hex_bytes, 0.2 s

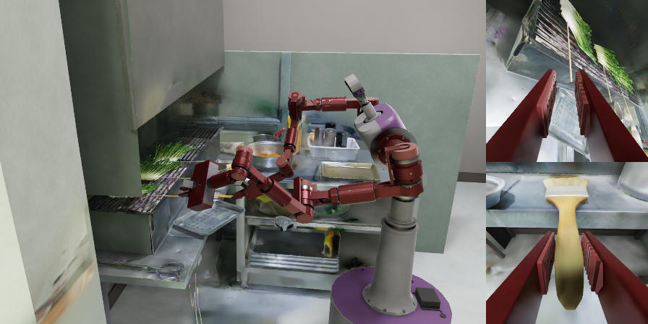R -40 892 1941, -88 47 10, 12 0 99, 22. L -216 631 1411, -68 45 57, 12 -70 70, 16. Base. Camera 897, 0 34 94, 100 0 0

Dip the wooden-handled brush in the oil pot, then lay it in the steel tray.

85A7E07A87BC7AD80CFFF800800800800800800D37800800800
